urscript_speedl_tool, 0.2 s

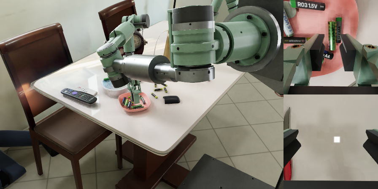R 319 660 1484, -22 96 15, 59 1 80, 75. L -26 731 1058, 11 95 -29, 34 -31 -89, 21. Camera 777, 0 55 83, 100 0 0

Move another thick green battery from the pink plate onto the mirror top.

speedl(in_tool([0.000, 0.000, 0.000, 0.00, 0.00, 0.00]), a=5) # right
rq_move(0) # right
speedl(in_tool([0.002, 0.000, 0.066, 0.00, 0.00, 0.03]), a=5) # left
rq_move(178) # left
